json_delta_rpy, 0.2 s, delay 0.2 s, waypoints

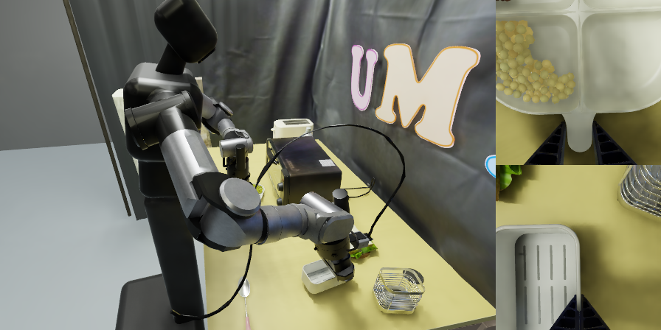R 407 -424 51, 38 3 -93, 8 -100 0, 3. L 222 46 23, 5 9 -99, 84 -54 -1, 26. Camera 14 -826 728, 24 83 -50, 96 -28 -1

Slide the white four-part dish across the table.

{"right": {"position": {"x": 9.0, "y": -4.7, "z": -2.0}, "rotation": {"roll": -0.4, "pitch": 0.4, "yaw": -2.3}, "grip": 0.00}, "left": {"position": {"x": 1.0, "y": -10.7, "z": 0.0}, "rotation": {"roll": -0.1, "pitch": -0.1, "yaw": -0.4}, "grip": 0.00}}
